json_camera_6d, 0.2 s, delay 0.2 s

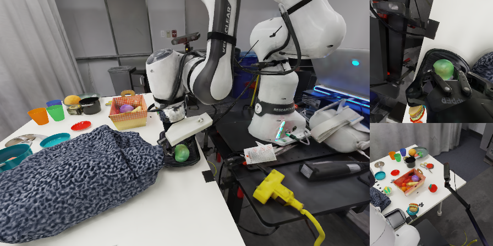R -15 109 591, 13 79 60, -85 40 -35, 54. Camera 418, -3 -88 -48
{"arm": {"position": [-0.015, 0.109, 0.591], "rotation": [0.517, 0.459, -0.723, -0.846, 0.404, -0.348], "gripper": 0.054}}

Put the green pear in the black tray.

{"arm": {"position": [-0.015, 0.107, 0.590], "rotation": [0.517, 0.460, -0.722, -0.846, 0.402, -0.350], "gripper": 0.019}}
